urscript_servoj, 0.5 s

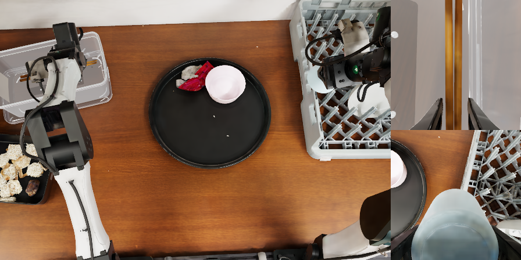R joints -10 99 99 -63 -11 -19, 418 -298 240, 47 10 -88, 19 -98 -1, 64. L joints 10 149 124 -33 -30 -92, 586 441 29, 36 56 -75, 83 18 53, 25. Camera 28 47 893, 37 -2 -93, -5 -100 0
servoj([-0.1814, 1.7297, 1.7214, -1.0942, -0.1877, -0.3322]) # right
rq_move(81) # right
servoj([0.1799, 2.6050, 2.1611, -0.5769, -0.5208, -1.6023]) # left
rq_move(186) # left

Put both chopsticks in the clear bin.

rq_move(96) # right
servoj([0.1783, 2.3288, 2.0580, -0.7068, -0.5256, -1.6033]) # left
